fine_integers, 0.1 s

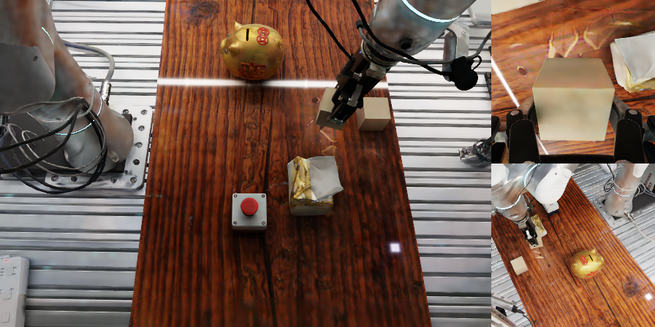R 534 38 139, -18 3 -98, -24 -97 1, 62. Camera 354 -372 803, -1 38 -92, 100 2 0
53358,3847,13873,-30941,3795,2833,6151

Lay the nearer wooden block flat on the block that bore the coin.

61028,6967,13845,-31214,1492,2652,2210
